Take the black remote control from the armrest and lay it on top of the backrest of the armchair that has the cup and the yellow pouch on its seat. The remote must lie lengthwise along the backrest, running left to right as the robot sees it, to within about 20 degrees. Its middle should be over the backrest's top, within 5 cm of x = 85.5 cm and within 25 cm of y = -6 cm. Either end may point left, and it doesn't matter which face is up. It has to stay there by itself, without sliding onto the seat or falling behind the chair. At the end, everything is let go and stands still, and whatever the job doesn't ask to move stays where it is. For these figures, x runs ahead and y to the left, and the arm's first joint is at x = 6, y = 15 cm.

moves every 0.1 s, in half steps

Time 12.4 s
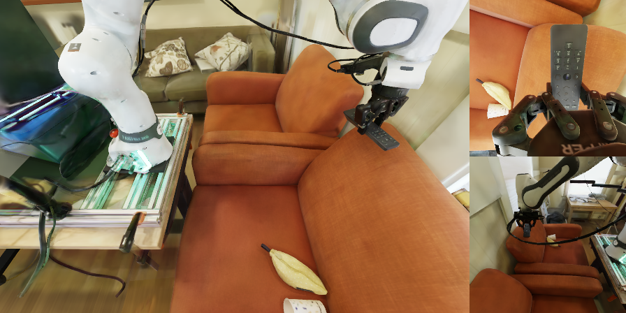C547 R596597360508600501596492527046e481485371

R576488448504538496490
R572490452504534498490
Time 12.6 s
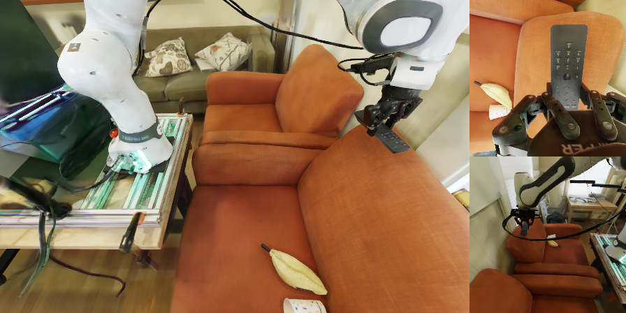C547 R601595356510599500598490518046e483488371

R574500450504530498490
R578508449504528498490
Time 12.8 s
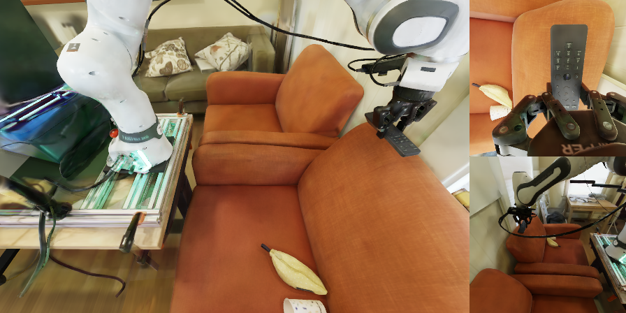C547 R606595352512599499599488510046e486492370

R578512449504526498490
R563514461504520500490
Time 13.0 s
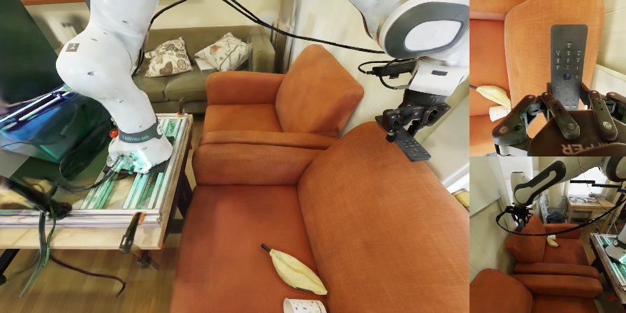C547 R611596348513599498599487504046e489496369

R552524470504512500490
R543530479506506503490
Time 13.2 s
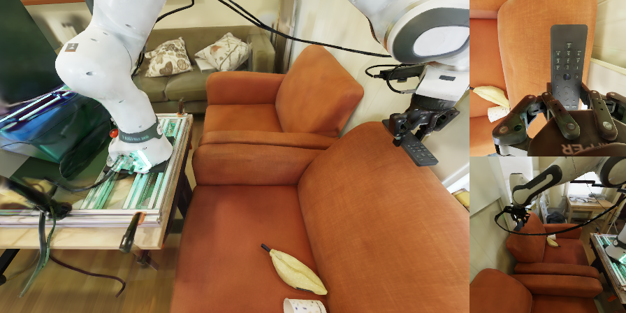C547 R614597346513599497599487501046e492500368

R536532484506504503490
R532528486506502503490
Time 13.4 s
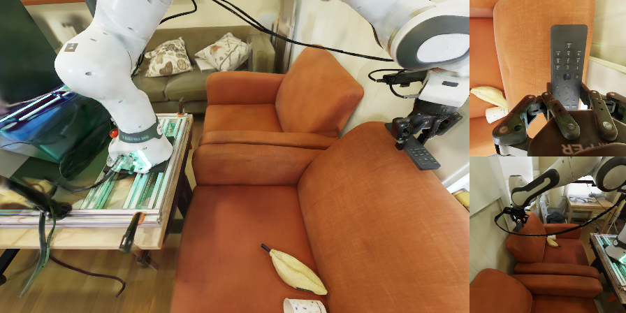C547 R616600344513599497599487500046e494504367

R526524487506502503490
R521518490506502503490
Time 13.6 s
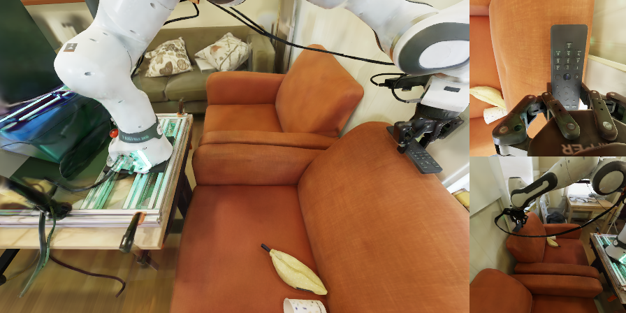C547 R618602343513599497599487500046e495506367

R515512496506502503490
R510510497506500503490
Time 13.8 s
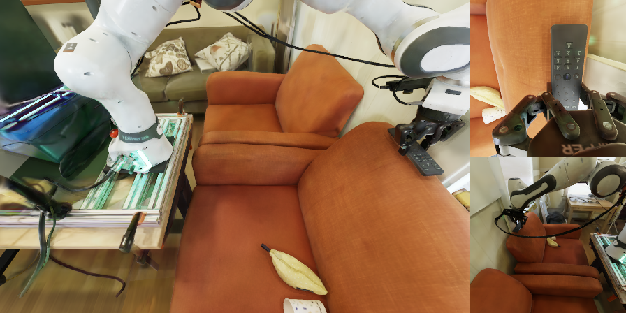C547 R619603343513599497599487500046e496508366

R506512501508500503490
R504516500508500503490
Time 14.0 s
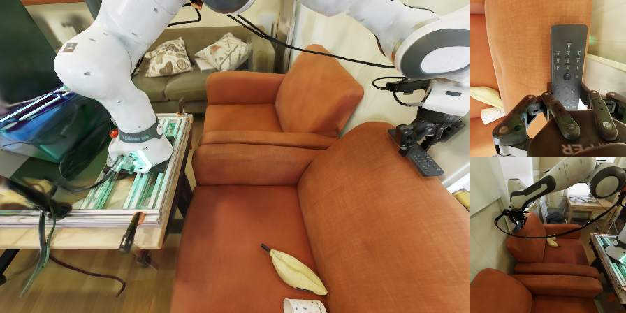C547 R620604343513599497599487500046e497509366

R504518498508500503490
R502512500508500503490
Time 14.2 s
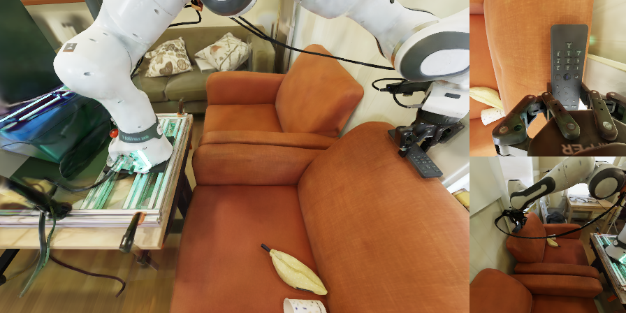C547 R620605343513599497599487500046e497510366

R502510500508500503490
R500508500506500503490
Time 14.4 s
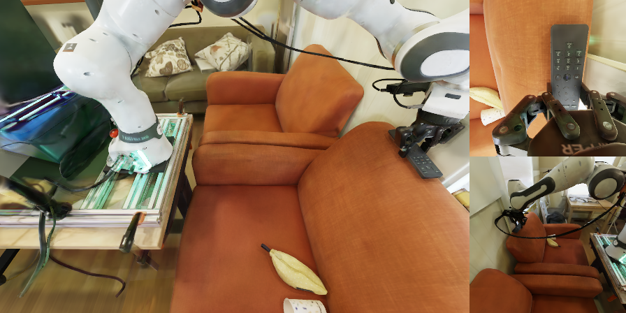C547 R620605342513599497599487500046e497511366

R500508502506500503490
R500506502506500503490
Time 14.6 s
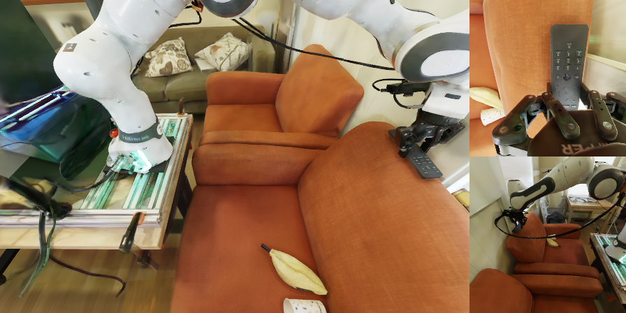C547 R620605342513599497599487500046e497511366

R500506502506500503490
R500506502506500503490
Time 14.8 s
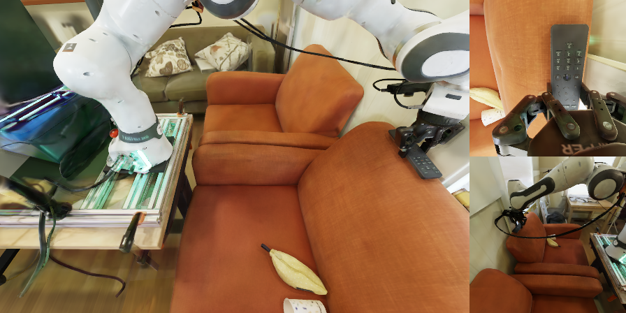C547 R620605342513599498599487499046e497511366

R500506502
R500504502
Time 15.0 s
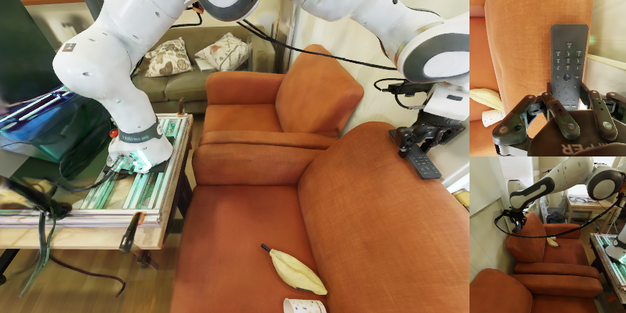C547 R620605342512599499599488499046e497512365

R500504502
R500504502
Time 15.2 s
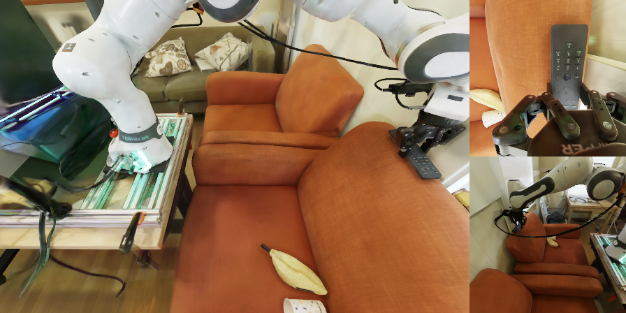C547 R620605342512599499599488499046e497512365

R500504502
R500504502
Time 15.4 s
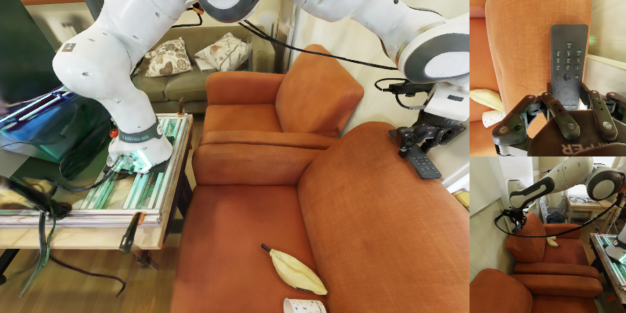C547 R620605342512599499599488498046e498512365

R500504502500498500517
R500504502500498500517
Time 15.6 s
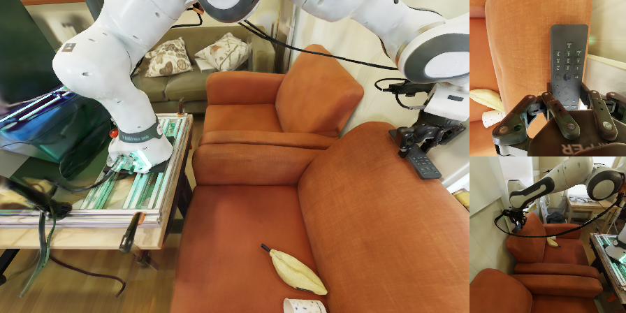C547 R620605343512599499599488499050e498512365

R500504502500498500517
R500500498500500500509
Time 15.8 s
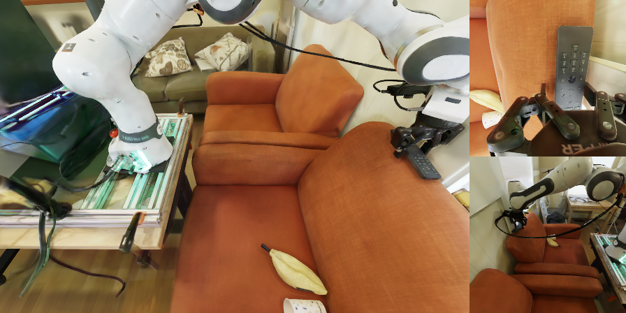C547 R620607343511599500599489499063e498513365

R502492496
R502488496
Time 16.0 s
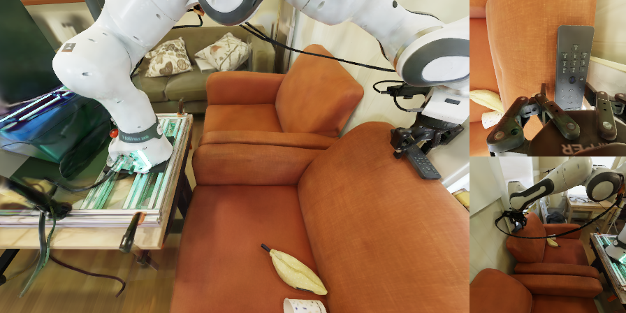C547 R620607343511599500599489499062e498513365

R500488496
R498492498
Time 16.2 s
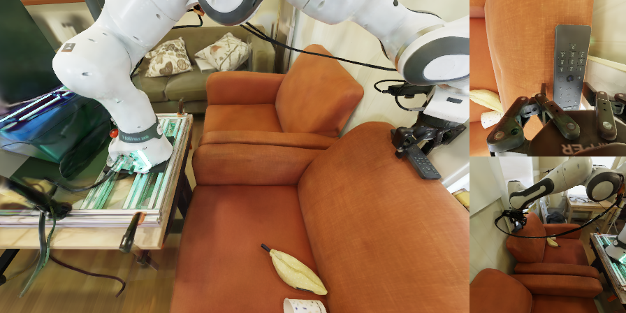C547 R620606343512599500599488499062e498513365

R496494498
R496496500
R496496500
R490460501
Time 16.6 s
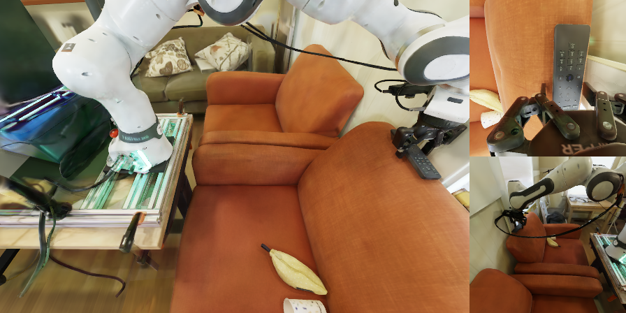C547 R621606343512599500599488499062e498513365

R484422500
R468384500
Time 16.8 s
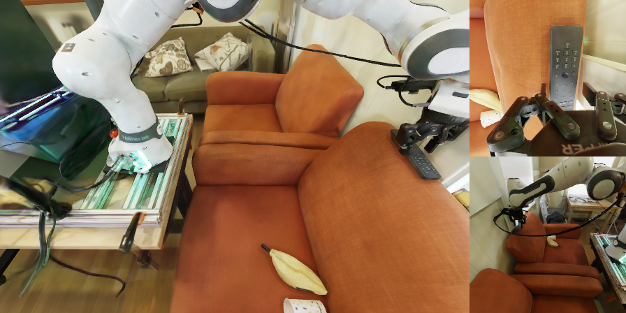C547 R621601343513599500599487499062e497511365

R450362500
R450396500
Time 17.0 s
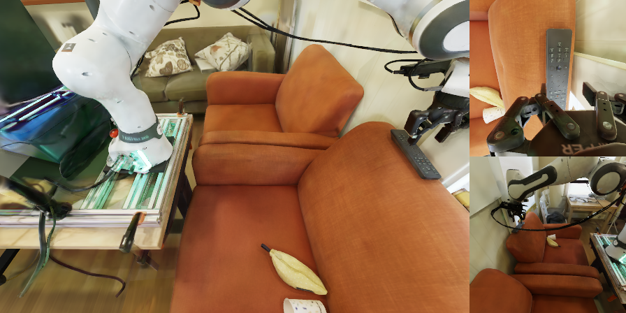C547 R620590342514599501599486499062e495506365

R451442502
R462486502497498506500
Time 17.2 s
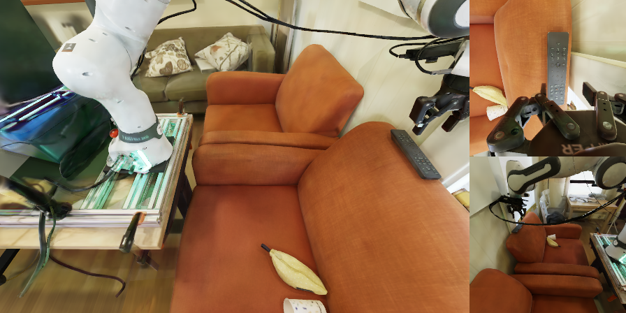C547 R618584343515599501599486498062e492501365

R470512499495498506500
R476518497495498506500
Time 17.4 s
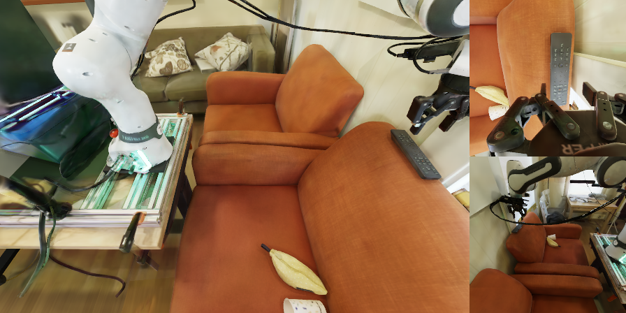C547 R617585343513599502599487498062e492500365

R482512496496498504500
R488504497
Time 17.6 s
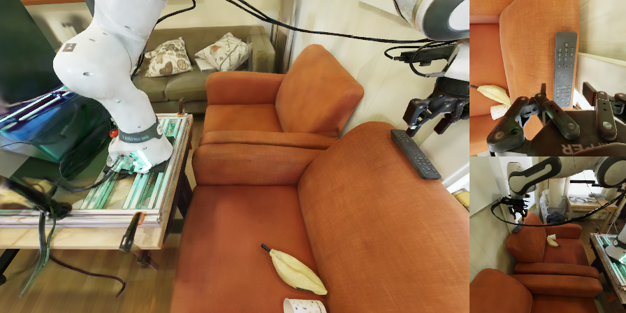C547 R616586343512599501599488499062e492500365

R494496497
R498494498
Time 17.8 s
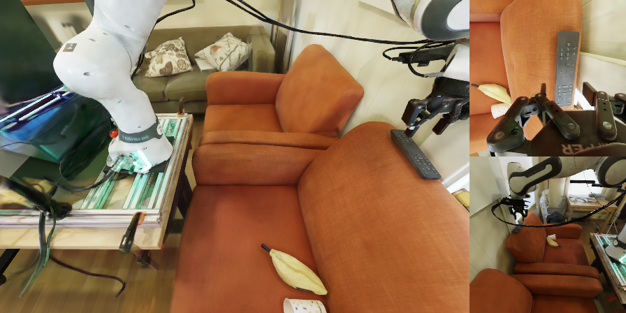C547 R615586343512599500599488499062e491499366

R500494498
hold
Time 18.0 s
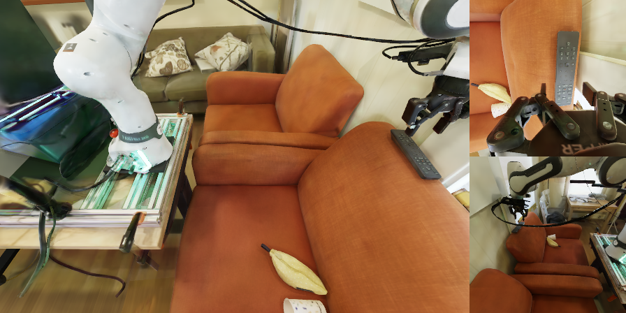C547 R615585343512599500599488499062e491499366

hold
hold
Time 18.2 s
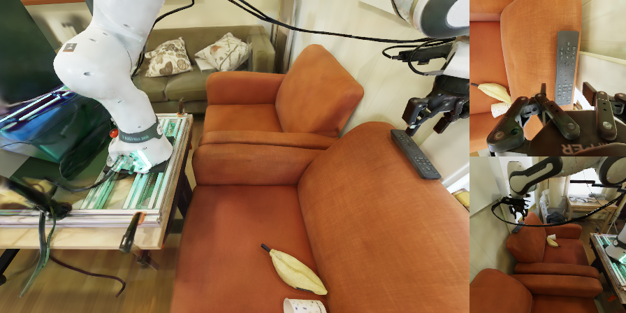C547 R615585343512599500599488499062e491498366

R502504500
hold
